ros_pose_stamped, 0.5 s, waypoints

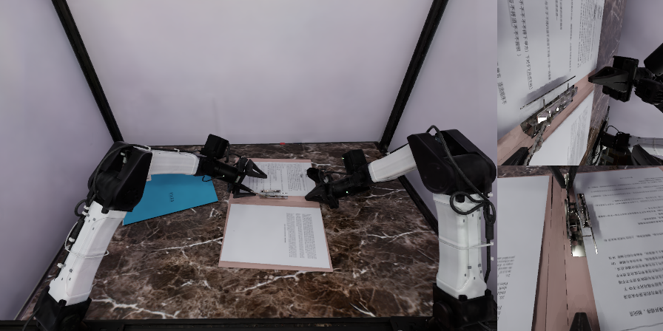R 411 -188 14, 16 83 -53, 98 -20 -2, 0. L 427 -14 64, -5 -90 -44, 6 -44 90, 80. Camera -185 2 657, 77 1 -64, 0 -100 -2
right_pose: {position: {x: 0.4108, y: -0.1882, z: 0.0140}, orientation: {x: -0.679, y: -0.553, z: -0.369, w: 0.311}}
right_gripper: {position: 0.0000}
left_pose: {position: {x: 0.4268, y: -0.0140, z: 0.0636}, orientation: {x: 0.848, y: 0.011, z: -0.034, w: 0.529}}
left_gripper: {position: 0.0800}

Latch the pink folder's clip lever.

right_pose: {position: {x: 0.3986, y: -0.1951, z: -0.0125}, orientation: {x: -0.707, y: -0.546, z: -0.330, w: 0.306}}
left_pose: {position: {x: 0.4251, y: -0.0331, z: 0.0947}, orientation: {x: 0.838, y: -0.009, z: -0.026, w: 0.546}}
left_gripper: {position: 0.0799}
